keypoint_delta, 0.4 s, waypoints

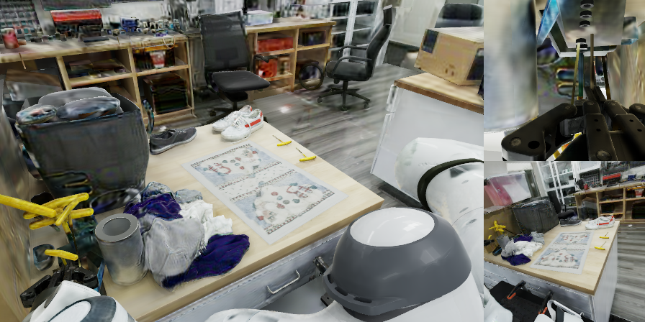R -365 537 430, -36 28 89, -93 -2 -36, 5. Camera 657, 0 53 85, 100 0 0

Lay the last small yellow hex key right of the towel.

R509473491501502499509503503
